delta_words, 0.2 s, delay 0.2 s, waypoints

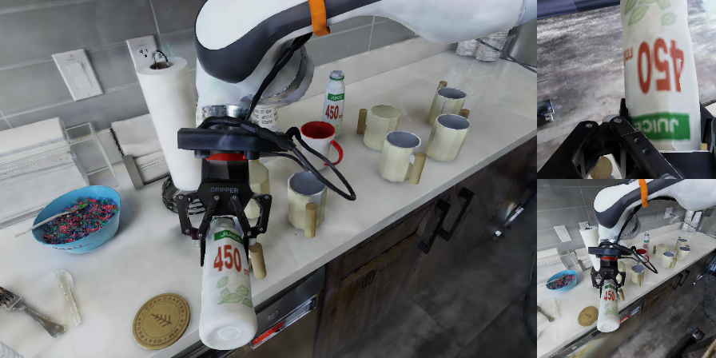R -83 372 260, -3 70 -71, -98 -17 -13, 57. Camera 521, -3 65 76, 100 5 0

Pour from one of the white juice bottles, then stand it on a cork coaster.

R left 8 up 4 away 2 tipnear 2 cw 1 close 39
